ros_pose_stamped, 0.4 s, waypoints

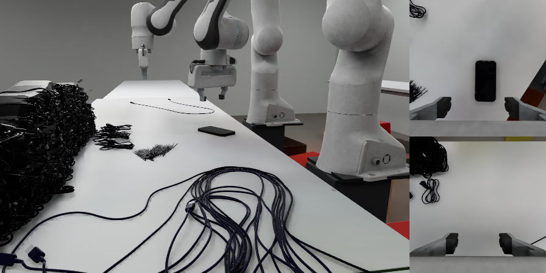R 491 -411 192, 0 -1 -100, 0 -100 1, 59. L 255 -119 132, 2 -1 -100, -84 -55 -1, 77. Camera 468 1012 261, -16 -96 -23, -99 16 0
right_pose: {position: {x: 0.4909, y: -0.4107, z: 0.1924}, orientation: {x: 1.000, y: 0.000, z: -0.002, w: 0.003}}
right_gripper: {position: 0.0593}
left_pose: {position: {x: 0.2549, y: -0.1193, z: 0.1319}, orientation: {x: -0.879, y: 0.476, z: -0.011, w: 0.001}}
left_gripper: {position: 0.0771}

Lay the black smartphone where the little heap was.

right_pose: {position: {x: 0.4905, y: -0.4106, z: 0.1931}, orientation: {x: 1.000, y: 0.005, z: -0.001, w: 0.003}}
right_gripper: {position: 0.0607}
left_pose: {position: {x: 0.2583, y: -0.0504, z: 0.1889}, orientation: {x: -0.875, y: 0.484, z: 0.000, w: 0.000}}
left_gripper: {position: 0.0780}
